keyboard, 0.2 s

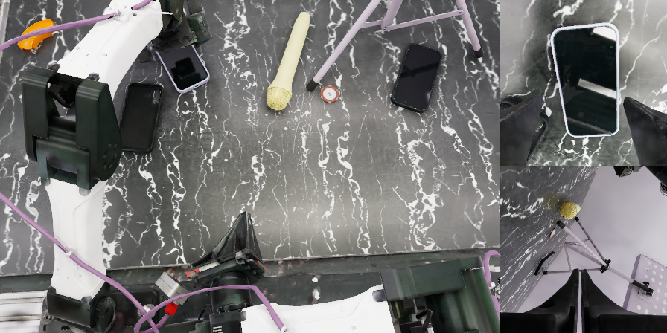R -22 677 133, -17 35 92, -40 -88 26, 2. L -164 746 504, -19 88 44, 92 0 38, 89. Camera 798, -1 95 32, 100 1 0

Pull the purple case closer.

L> d4 w4 q1
